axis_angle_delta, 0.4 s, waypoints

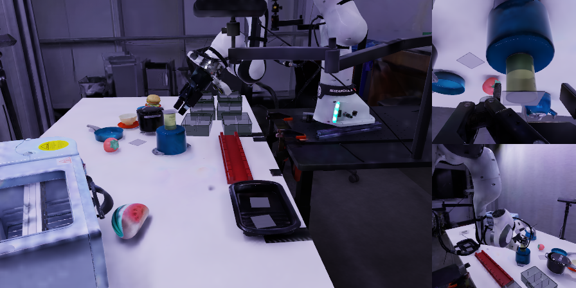R 577 60 150, 61 18 -77, -28 96 1, 71. Camera 500 1313 534, -4 -92 -38, -100 5 0

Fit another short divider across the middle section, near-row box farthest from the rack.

position: 0.3 -0.7 -0.2; rotation: -0.62 -0.41 -0.66 0.9
